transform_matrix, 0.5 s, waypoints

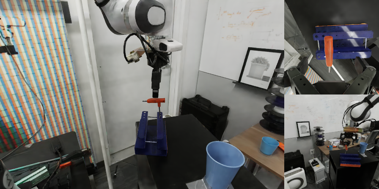R 511 146 202, -1 2 -100, -60 -80 -1, 88. Camera 206 -310 439, 43 81 -41, 88 -48 -2
matrix: 0.802 -0.597 -0.009 0.511 -0.597 -0.802 0.016 0.146 -0.017 -0.007 -1.000 0.202; gripper: 0.088

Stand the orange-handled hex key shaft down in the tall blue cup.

matrix: 0.793 -0.609 -0.005 0.518 -0.609 -0.793 0.005 0.148 -0.007 -0.001 -1.000 0.196
